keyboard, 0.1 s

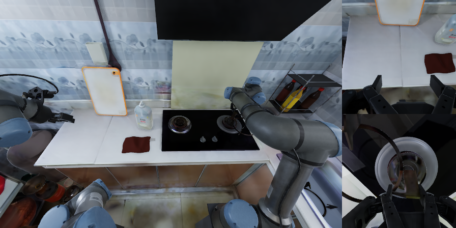R 540 733 729, 0 100 0, -78 0 63, 50. L -516 495 427, 3 88 47, 100 -3 0, 88. Camera 1054, 2 71 70, 100 -2 0

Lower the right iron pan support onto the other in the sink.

R> d21 s20 e1 x40
